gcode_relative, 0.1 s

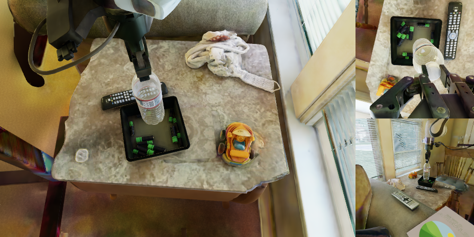R 584 16 257, 2 -1 -100, -23 97 -2, 27. Camera 638 -285 623, 2 46 -89, 100 -7 -1

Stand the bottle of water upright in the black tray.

G91 G1 X0.0 Y0.0 Z0.0 A0.0 B0.1 C0.1 S0.2
